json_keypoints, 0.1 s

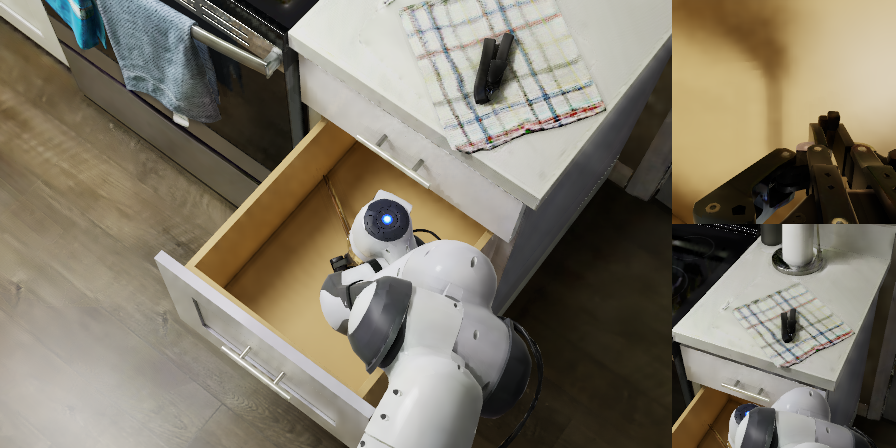R 640 -111 -367, 20 6 -98, -26 97 1, 13. Camera -57 0 1296, 43 -4 -90, -9 -100 0
{"arm": {"points": [615.6, -118.2, -249.8, 644.2, -126.3, -367.2, 635.8, -94.8, -366.9]}}

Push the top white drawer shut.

{"arm": {"points": [609.5, -107.1, -283.5, 637.1, -110.3, -400.6, 632.3, -90.9, -400.6]}}
